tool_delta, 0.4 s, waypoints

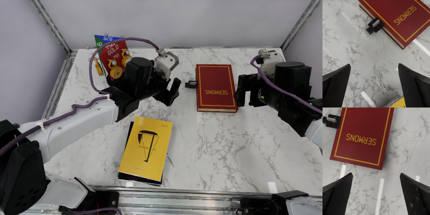R 272 534 346, -11 61 79, 99 0 14, 79. L 3 536 383, 62 48 62, 70 0 -71, 80. Camera 704, -4 87 48, 100 5 0

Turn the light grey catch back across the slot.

R495499502500499501501 L503497498501500498500
